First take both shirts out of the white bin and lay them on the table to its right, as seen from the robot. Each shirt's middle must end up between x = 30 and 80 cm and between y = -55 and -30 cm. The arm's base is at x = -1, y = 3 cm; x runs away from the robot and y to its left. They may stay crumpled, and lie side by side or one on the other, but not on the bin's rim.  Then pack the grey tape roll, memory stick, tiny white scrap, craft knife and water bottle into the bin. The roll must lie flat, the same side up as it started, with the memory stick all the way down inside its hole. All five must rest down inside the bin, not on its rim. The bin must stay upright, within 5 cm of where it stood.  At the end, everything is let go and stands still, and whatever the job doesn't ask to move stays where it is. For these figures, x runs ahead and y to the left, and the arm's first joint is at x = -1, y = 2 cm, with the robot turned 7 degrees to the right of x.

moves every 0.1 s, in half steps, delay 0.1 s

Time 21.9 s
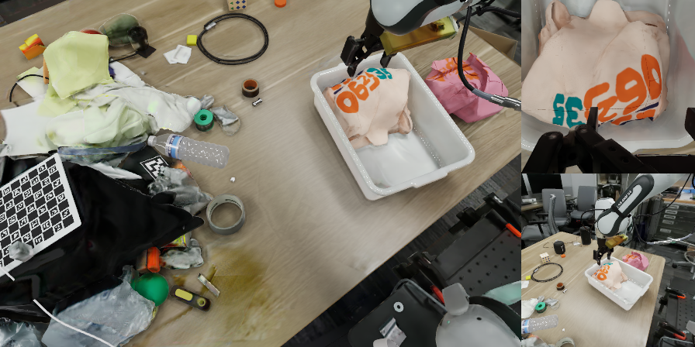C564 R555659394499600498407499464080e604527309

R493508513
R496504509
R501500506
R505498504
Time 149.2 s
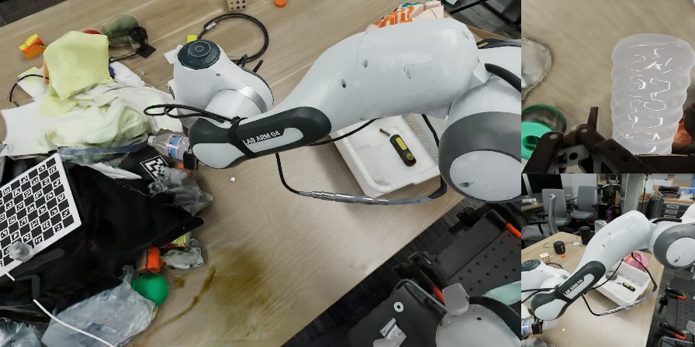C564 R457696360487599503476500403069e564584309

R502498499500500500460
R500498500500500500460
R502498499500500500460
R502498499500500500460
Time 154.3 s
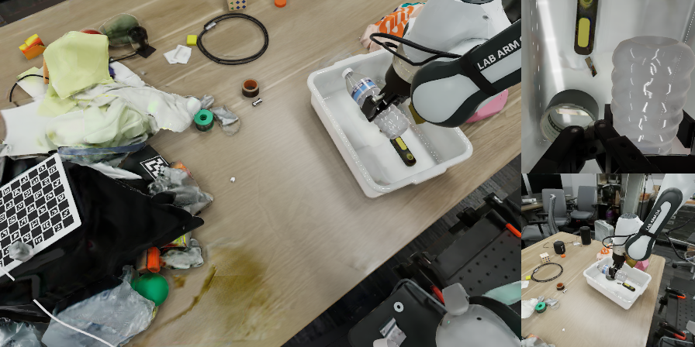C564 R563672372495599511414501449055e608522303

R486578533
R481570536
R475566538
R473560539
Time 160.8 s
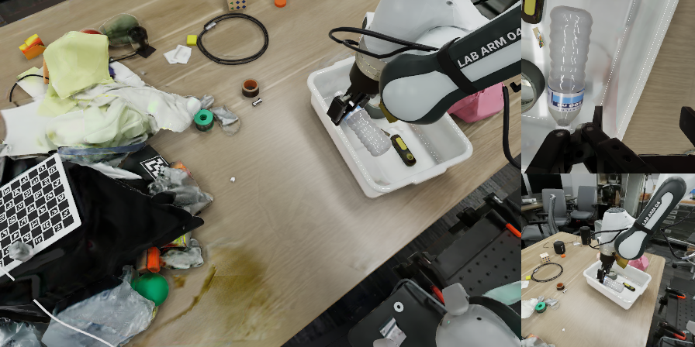C564 R538661364493599507425499434072e605520297

R425520492499486494500
R423524492499486494500
R420528491498486492500
R409530488498486492500
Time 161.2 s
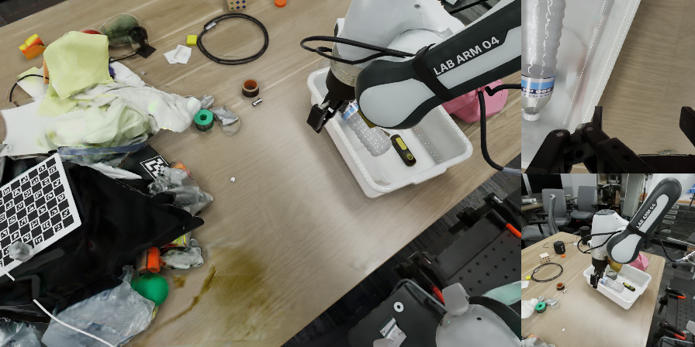C564 R528662360493600506430499428072e601523298

R424528493499488494500
R420532491499488494500
R420536491499488494500
R411538487498486492500
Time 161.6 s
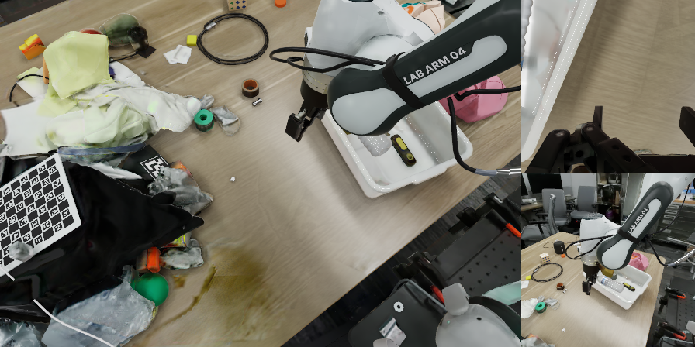C564 R517663356494600504436499423072e595526300

R425536492501488493500
R422540490501488493500
R419542489501486493500
R413544486501484493500
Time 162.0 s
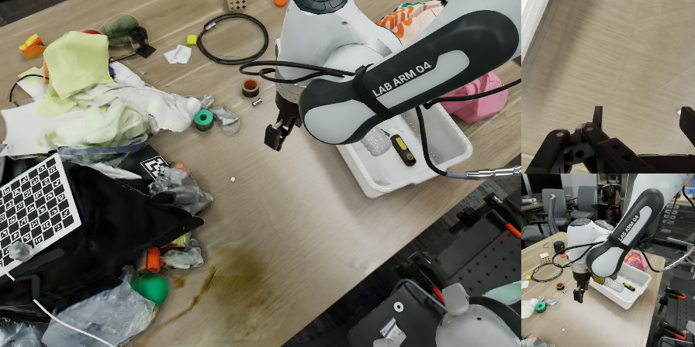C564 R504667352495600502443499418072e589532301

R425540492501488493500
R425546491499486494500
R422550490499486494500
R414554487501482493500
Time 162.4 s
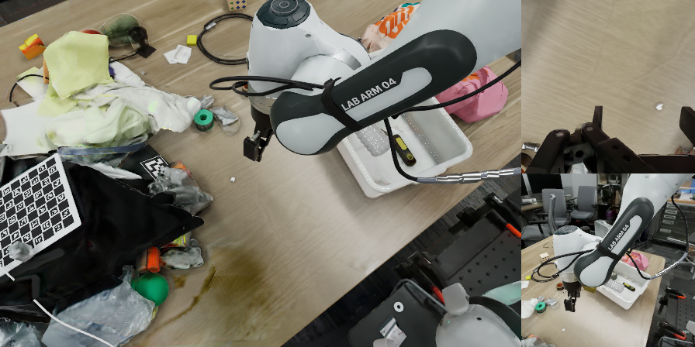C564 R495670348496600500448499415072e583537302

R428550493501484493500
R434556495501486493500
R443560499502488495500
R451560502502488495500
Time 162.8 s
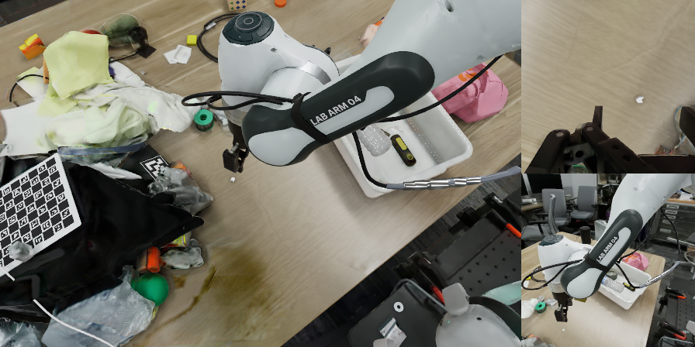C564 R485675344498600499454498411072e577545303

R456558503502490495500
R462554502502490495500
R472542506503492496500
R481540508503494496500
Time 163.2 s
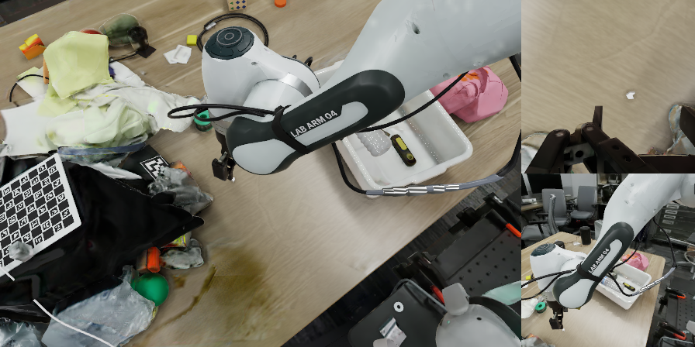C564 R480680343498600498456498410072e574550304

R487538509503496496500
R491538509504496495500
R492538507504496495500
R492540507504496495500
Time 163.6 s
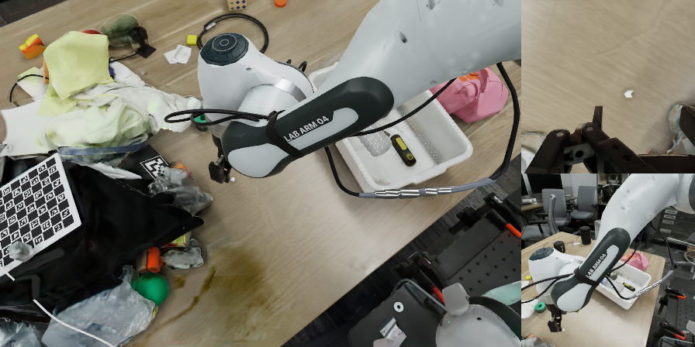C564 R479682343499600498457498410072e572552305

R492540507504496495500
R493534508505496497500
R494528510
R495524512
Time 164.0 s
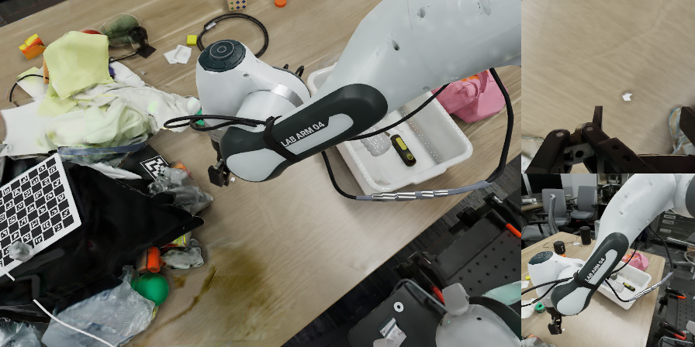C564 R479685342499600498457498410072e571554305

R495520512
R497520511
R497522511
R496520509
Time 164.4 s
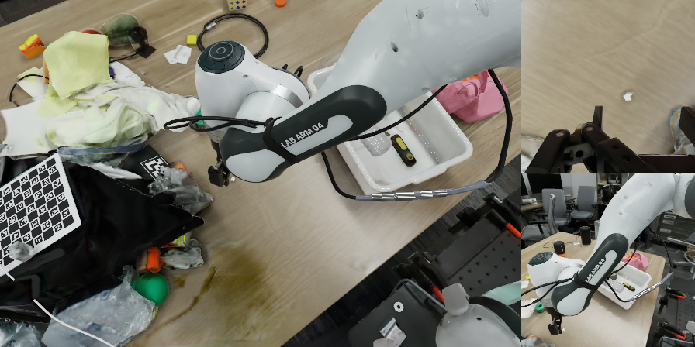C564 R479686343500600499458499409072e571555305

R497516506
R497508506
R497502504
R499498503
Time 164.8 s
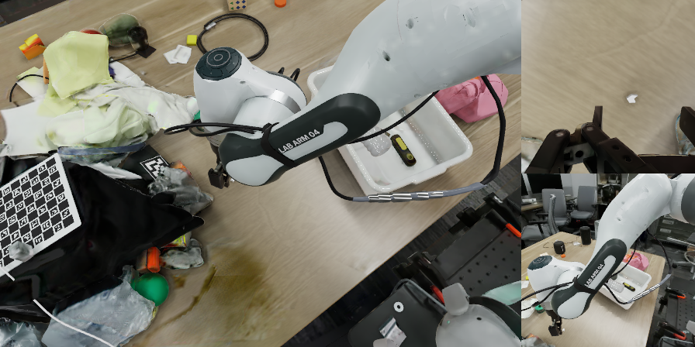C564 R478688344500600500459500409072e570557305

R500496500
hold
hold
hold
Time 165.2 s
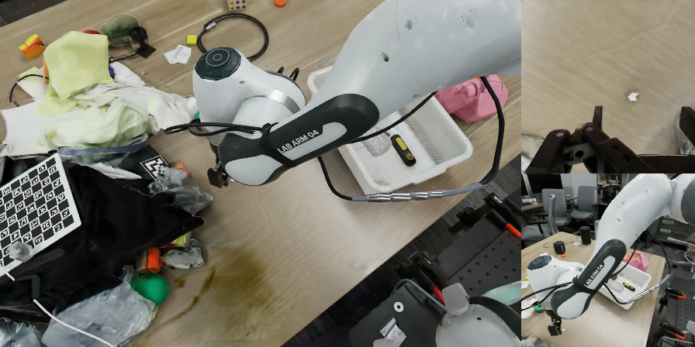C564 R478688344500600500459500409072e570557305

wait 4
R504498498
R504498498
R504498498
R504498498
R504498498
R504498498
R499516503499500498460
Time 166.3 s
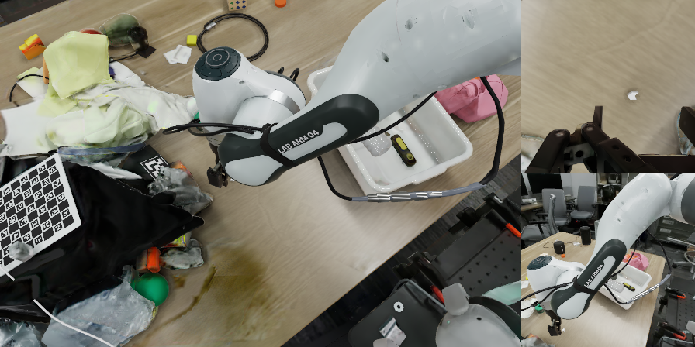C564 R478688344500600500458500409072e570557305

R496530505499500498460
R495538507499500498461
R492544507498500501471
R489544508498500501481
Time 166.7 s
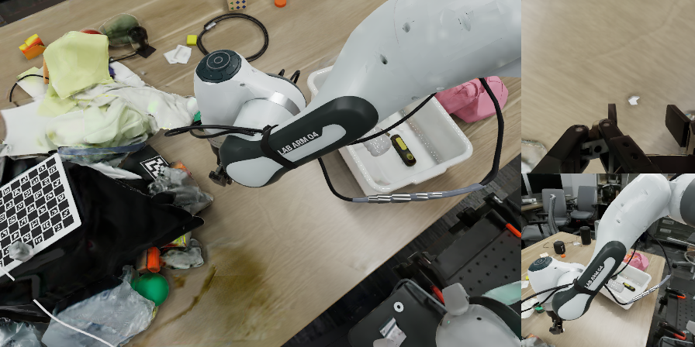C564 R479690344501600500458500409039e569558305

R487540509501500502491
R485534510
R485528510
R484522509
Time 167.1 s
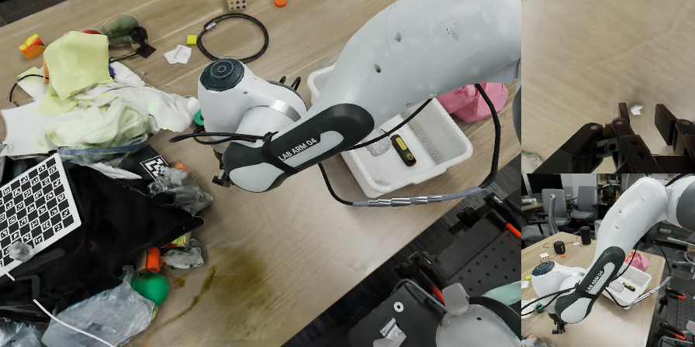C564 R480694343501600500458500409030e569560306

R484520509
R484518509
R484516509
R485516510
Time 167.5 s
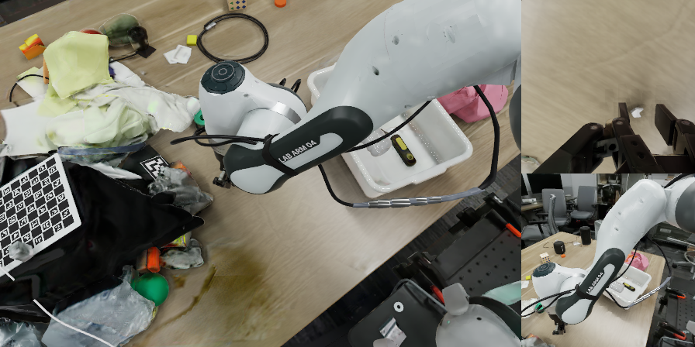C564 R480695343501600500458500409030e568561306

R485516510
R487516509
R489514506
R495510503
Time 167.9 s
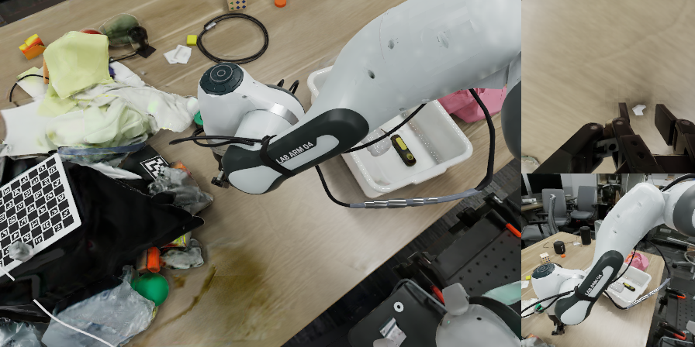C564 R478697344500600500458500409030e568563306

R496506502
R498504501
R500504500
R500504500
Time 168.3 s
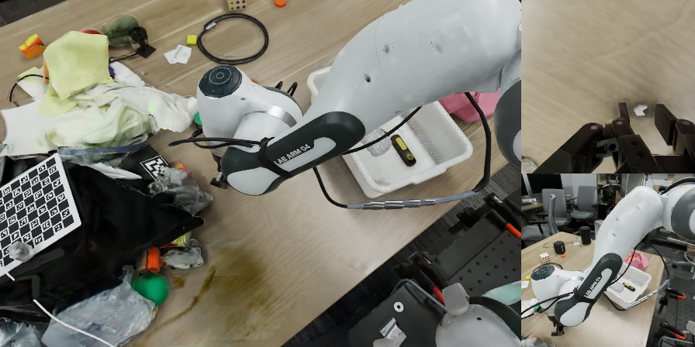C564 R478698344500600500458500409030e567564306

R502504499
R504504498
hold
hold
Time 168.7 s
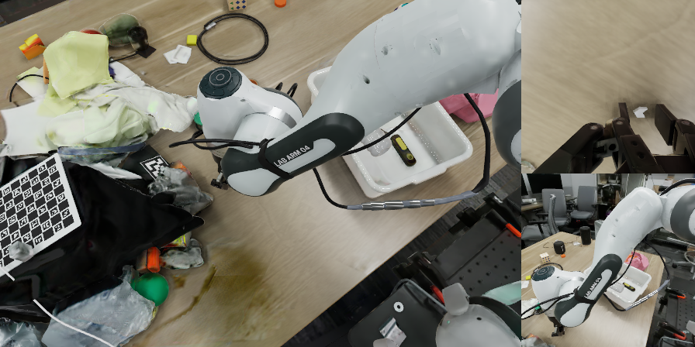C564 R478698344500600500458500409030e567564306

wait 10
R504500498497500499470
R504498498497500499470
R504500498497500499473
R503498494497500499483
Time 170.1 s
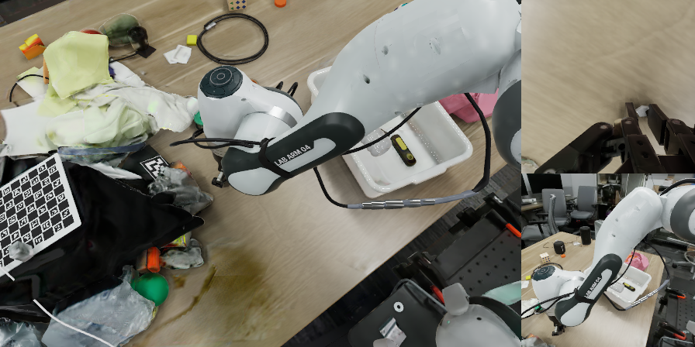C564 R478698345500600501458501409012e567564306

R501498490497500499488
R501498490497500499489
R501498490497500499489
R501498490
R501498490
R501498490
R501498490
R501498490
R502498492
R502498495
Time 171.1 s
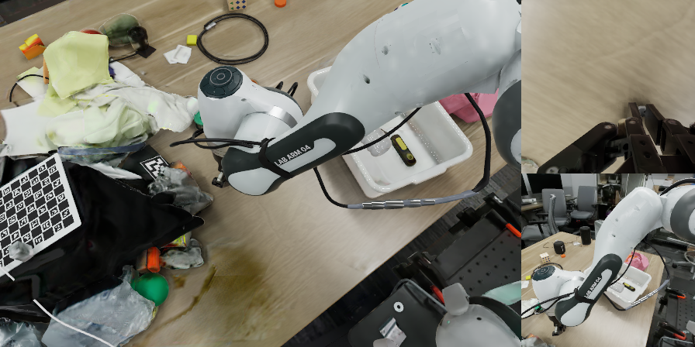C564 R478698345500600501458501409011e567564306

R503498496
R511472494
R517448493
R539412493497506499490
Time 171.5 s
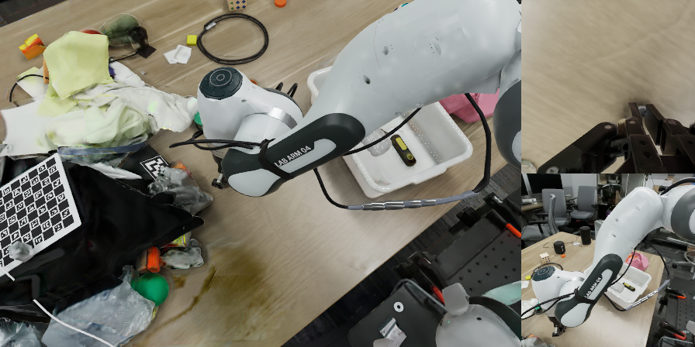C564 R478698343500600500458500409011e568562306

R557378496498510501490
R590368502498520501490
R616368504497526499490
R624392503497528499490
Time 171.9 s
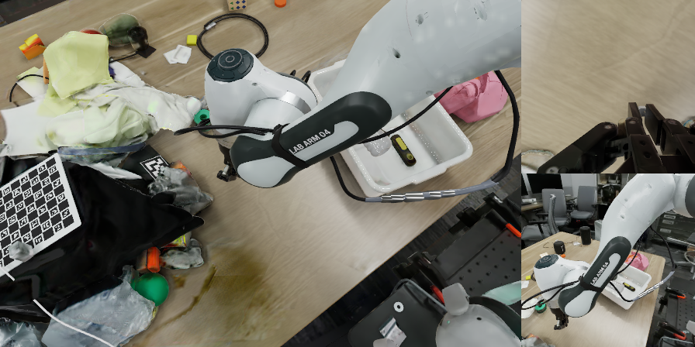C564 R489681344501600500450500413011e576548304

R622416502500528500490
R613434503501526502490
R577454504502518504490
R573458508501518506490
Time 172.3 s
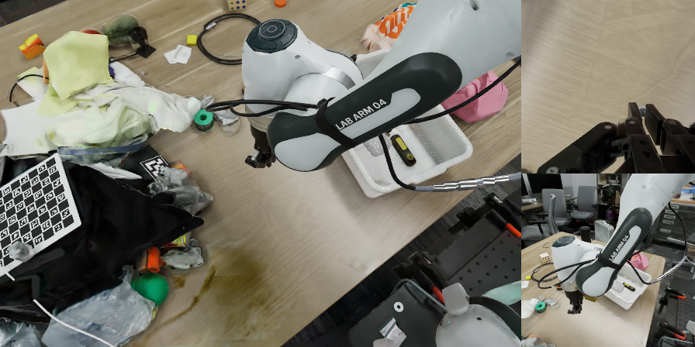C564 R503674343503600499442501419011e584536302

R573458513501520506490
R583454519503522505490
R562458519503518505490
R564458518503518505490
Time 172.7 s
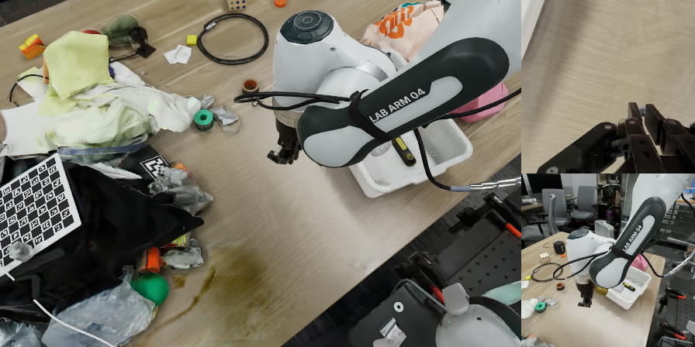C564 R516671344503600499434501425011e591529299

R569458518504520507490
R580458518504522507490
R561464517504518507490
R564464518504518507490
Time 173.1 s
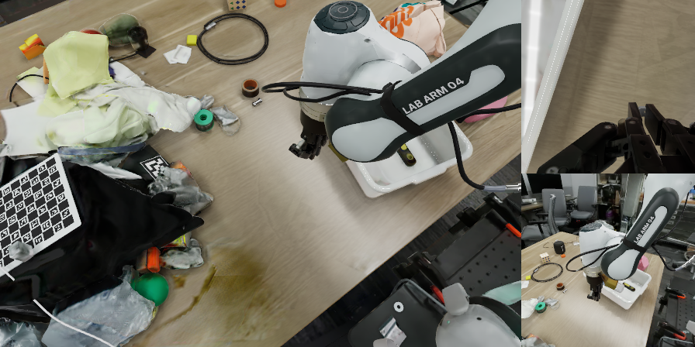C564 R526668345503600499428501430011e596524297

R569466518504520507490
R578466519503522505490
R558468519503518505490
R561470520504518507490
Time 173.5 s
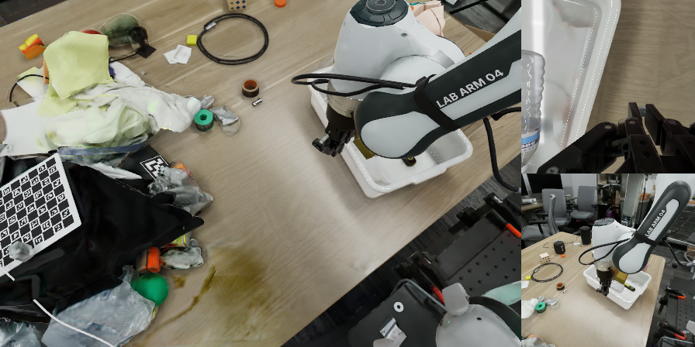C564 R538666346504600498422502438011e603520294

R565472519504520507490
R578474519504522507490
R559476521504518507490
R561480520504518507490
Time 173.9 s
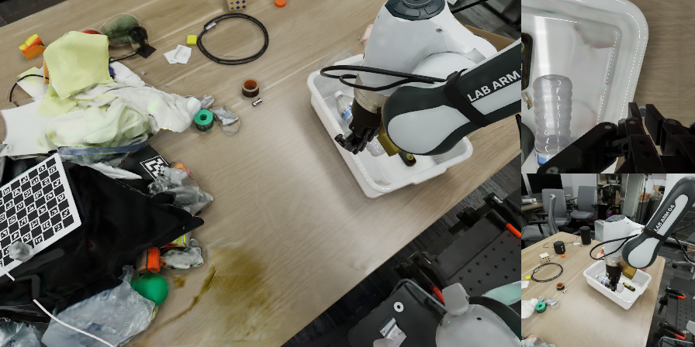C564 R550665346503600498416502445011e608517292

R565486519506520506490
R578490522506522506490
R557488521506518506490
R551504523506518506490
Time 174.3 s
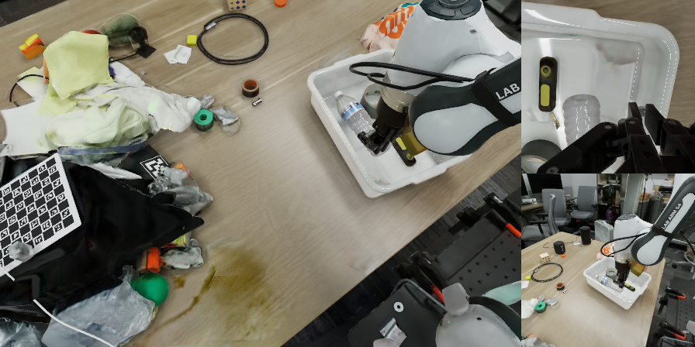C564 R560666346503600498412502452011e611515291

R548520522507520508490
R554538523506522506490
R543558525506516506490
R529576528505510504490
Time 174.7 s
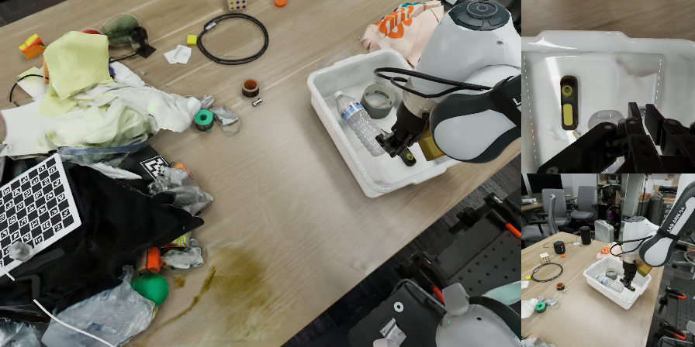C564 R570672346502600498408501461011e611517293

R513588529503506505490
R503570530503504505490
R495566532
R487558534
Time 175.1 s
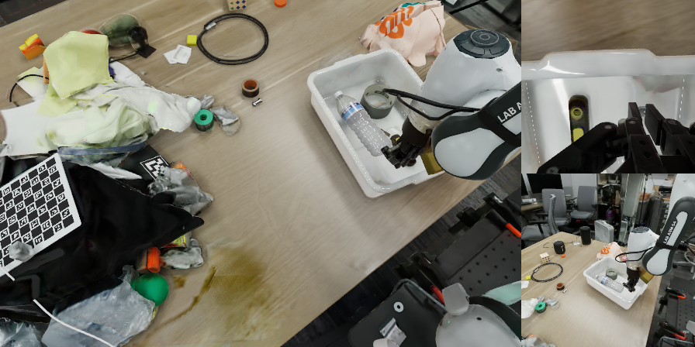C564 R574683344502600498407501464011e607521300

R481552537505498504490
R480548538505498504490
R479544541
R479532541
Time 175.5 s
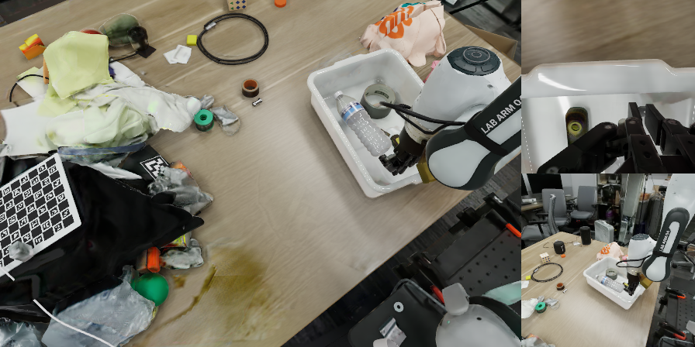C564 R574690344502600498407501464011e603525305

R481528540
R480524538
R481522537
R481522537
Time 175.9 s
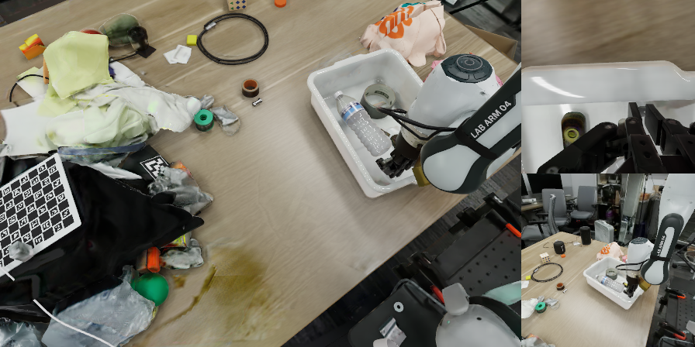C564 R574693345502600498407501464011e601528308

R481524537
R481520537
R481516537
R481510537
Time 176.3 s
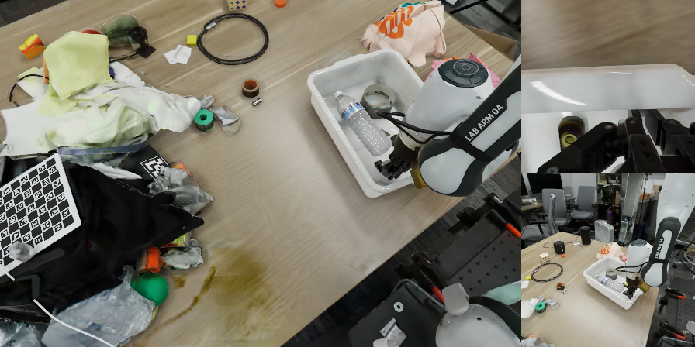C564 R574695345502600498407501463011e600530309

R481506537
R481504537
R483504536
R487504530
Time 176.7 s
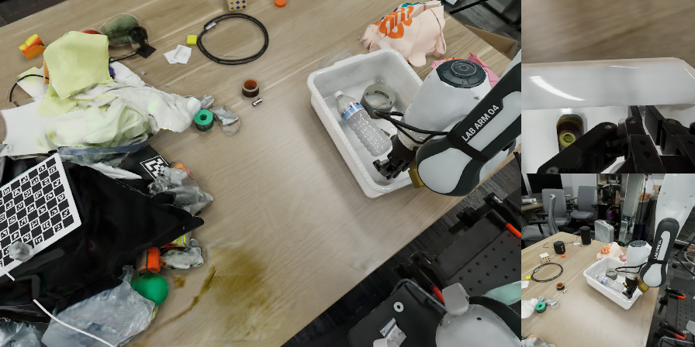C564 R572695347501600499407500464011e600531310

R493504520
R497504511
hold
hold
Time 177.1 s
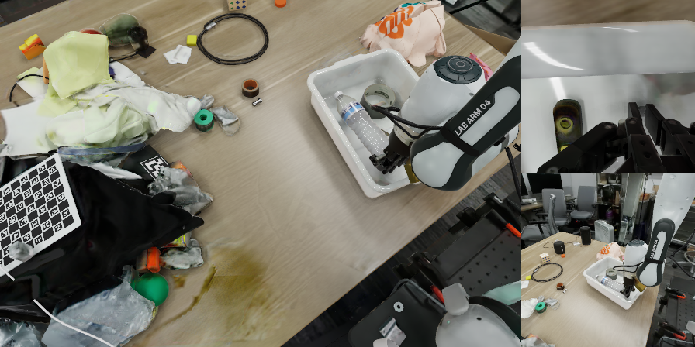C564 R571696350500600500407500463011e600531311

R501498497
R501496497
R501496497
R501496497
R501496497
R501496497
R501496497
R501496497
R501496497
R501496497
R501496497
R501496497
R501496497
R503498496
R503498496
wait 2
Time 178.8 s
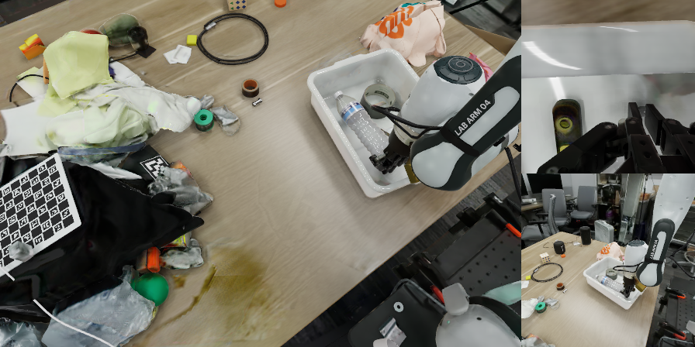C564 R571696349500600500407500463011e600531311

hold
hold
hold
R500500500500500500525
R500500500500500500525
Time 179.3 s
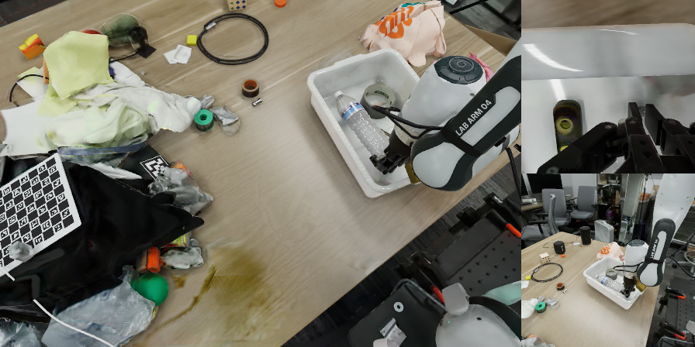C564 R571696349500600500407500463016e600531311

R500500500500500500524
R500500500500500500515
R500500500500500500505
hold
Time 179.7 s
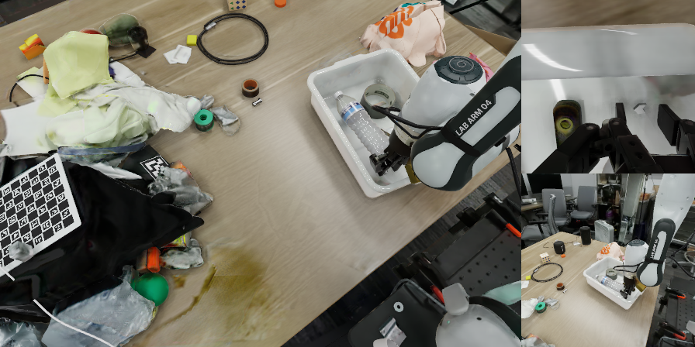C564 R571696349500600500407500463036e600531311

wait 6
R500468500
R500438500
R499396503
R501364502
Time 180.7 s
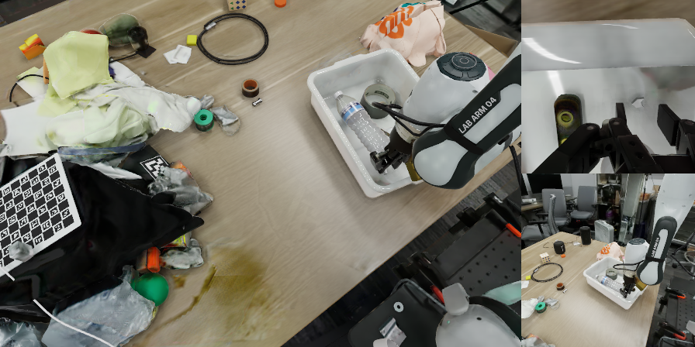C564 R570689351499600501407499463035e604526305

R501346511
R502340517
R503344530
R503354544
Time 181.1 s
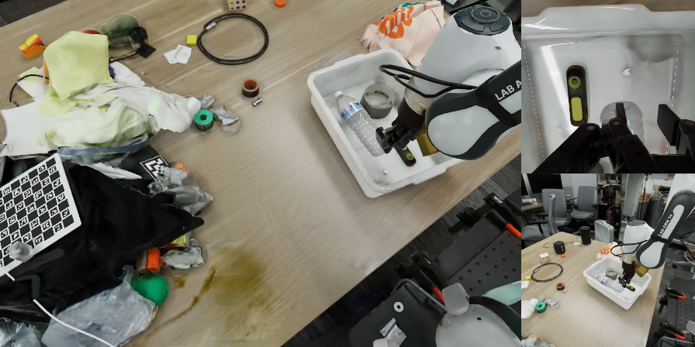C564 R569669353499600501407499463035e613517294

R502364563
R498374581
R494388590
R493400592
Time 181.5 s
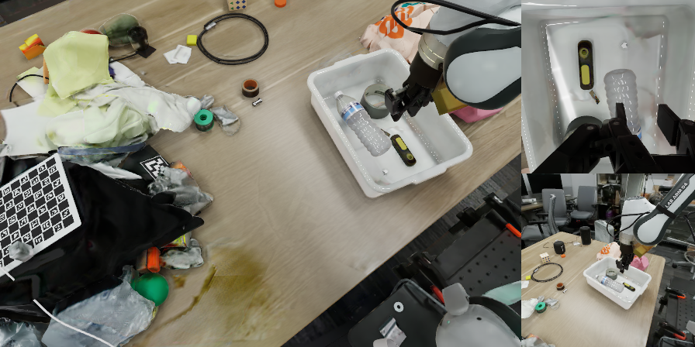C564 R568649362498600502407499463035e621511284

R493424579
R495442566
R499468544495500496500
R503488530495500496500
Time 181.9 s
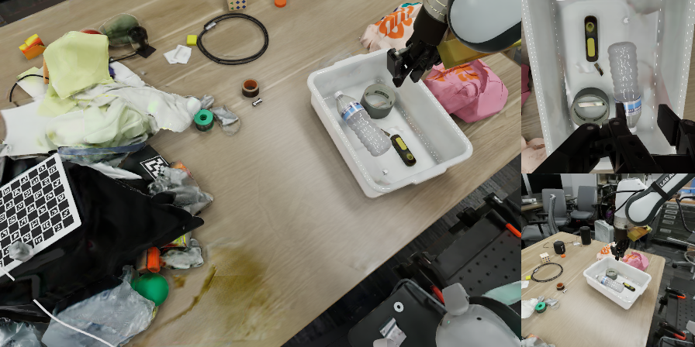C564 R566638370498600502407499463035e622511283

R504500520
R505504518
R505506518
R505506518
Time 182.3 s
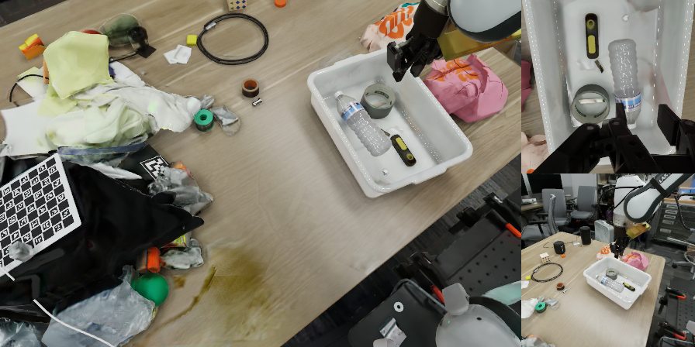C564 R566637371499600501407499463035e622511284

R505504518
R503504514
R502504508
hold
